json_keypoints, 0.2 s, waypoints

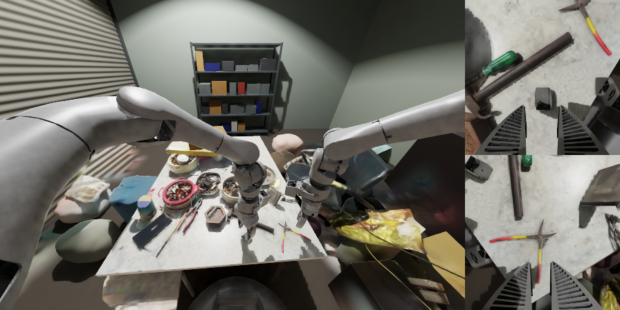R 391 -272 88, 0 0 -100, 88 -47 0, 31. L 364 -29 57, 0 0 -100, -84 -54 0, 54. Base. Camera 47 26 665, 84 0 -54, 0 -100 0
{"right": {"points": [391.3, -271.9, 208.0, 368.8, -260.4, 88.0, 413.5, -284.2, 88.0]}, "left": {"points": [364.5, -29.7, 177.2, 333.3, -49.4, 57.2, 395.6, -9.1, 57.3]}, "base": [0.0, 0.0, 0.000]}

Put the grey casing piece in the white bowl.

{"right": {"points": [391.2, -271.9, 207.9, 368.6, -260.3, 87.9, 413.5, -284.1, 87.9]}, "left": {"points": [360.5, -30.1, 172.9, 329.1, -52.0, 53.1, 390.6, -9.1, 52.6]}, "base": [-0.2, 0.0, 0.000]}
